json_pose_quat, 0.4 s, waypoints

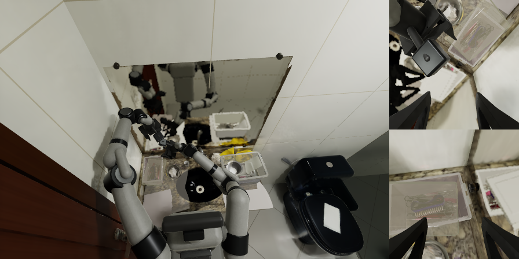R 490 169 219, 16 76 -62, 98 -17 4, 59. L 476 194 416, 0 0 -100, -58 82 0, 48. Camera -93 -5 1182, 62 -4 -79, -8 -100 -2
{"right": {"position": [0.490, 0.169, 0.219], "rotation": [0.263, -0.683, -0.587, -0.344], "gripper": 0.059}, "left": {"position": [0.476, 0.194, 0.416], "rotation": [0.001, -0.302, 0.953, -0.002], "gripper": 0.048}}

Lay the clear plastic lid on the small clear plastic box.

{"right": {"position": [0.484, 0.168, 0.214], "rotation": [0.275, -0.686, -0.584, -0.334], "gripper": 0.060}, "left": {"rotation": [0.000, -0.302, 0.953, -0.001]}}
